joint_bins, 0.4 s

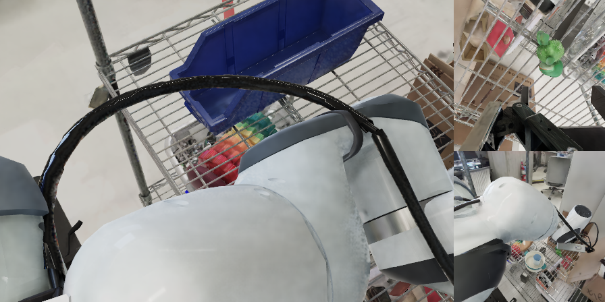R joints -21 58 18 -77 -2 144 -51, 786 -68 102, 23 20 -95, -65 76 0, 72. Camera 388 -187 825, 25 43 -87, 87 -49 0

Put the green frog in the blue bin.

128 128 128 129 129 128 128 208
